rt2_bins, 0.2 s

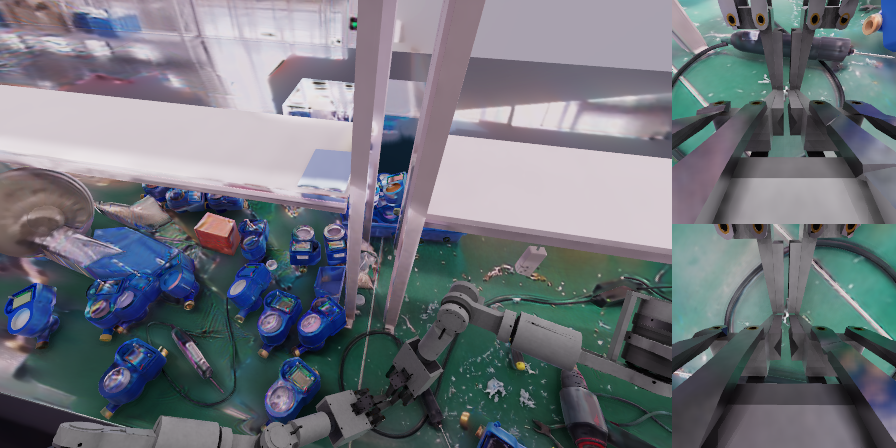R 382 -158 43, -12 23 -97, 89 46 0, 8. L 367 -129 38, 36 -67 -65, -88 -47 -1, 5. Base. Camera 106 -2 954, 71 -1 -71, 0 -100 1

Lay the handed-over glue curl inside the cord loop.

0 129 126 128 127 128 128 176 128 128 128 128 128 128 255 128 128 128
